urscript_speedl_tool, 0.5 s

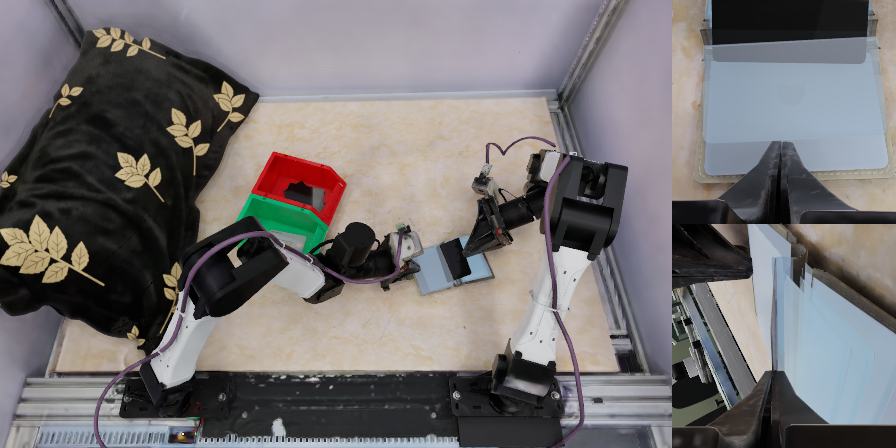R 237 909 450, -87 47 -15, 46 88 11, 0. L 130 931 420, 92 33 22, 23 2 -97, 0. Camera 953, -4 87 49, 100 4 0

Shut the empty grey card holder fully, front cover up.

speedl(in_tool([-0.001, 0.005, -0.025, 0.00, 0.00, 0.00]), a=5) # right
rq_move(255) # right
speedl(in_tool([0.000, 0.000, 0.000, 0.00, 0.00, 0.00]), a=5) # left
rq_move(255) # left
